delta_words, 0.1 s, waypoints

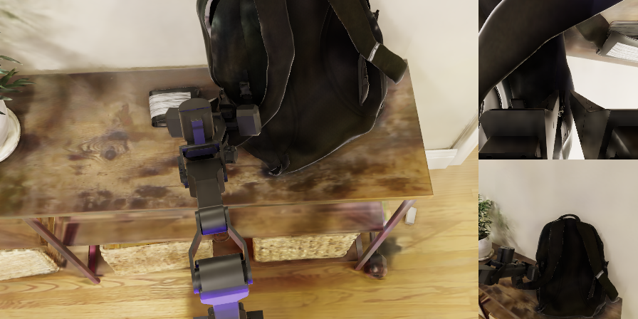R -39 1083 602, 18 46 87, -97 23 8, 13. Camera 1530, 0 92 40, 100 0 0

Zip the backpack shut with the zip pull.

R right 1 up 1 away 1 tipaway 0 close 13
